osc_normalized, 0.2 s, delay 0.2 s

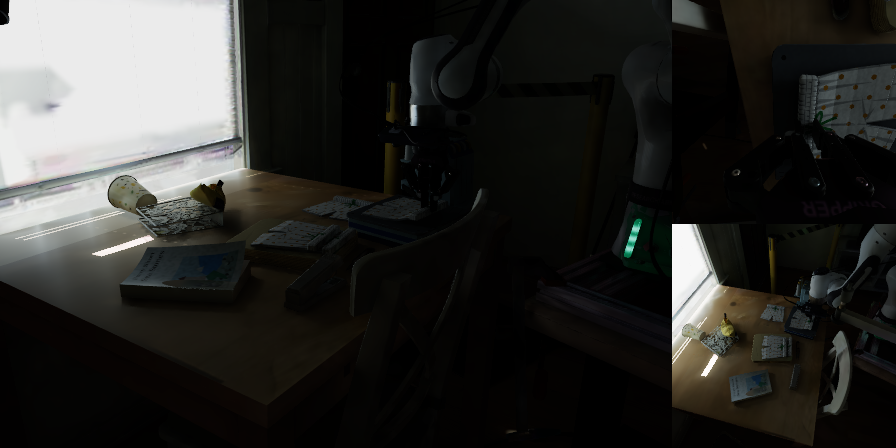R 382 209 81, -3 -2 -100, 98 18 -3, 18. Camera -438 1104 449, 75 -58 -33, -62 -79 0

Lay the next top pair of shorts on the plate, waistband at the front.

[-0.010, -0.025, -0.018, 0.005, 0.007, 0.003, 1.00]
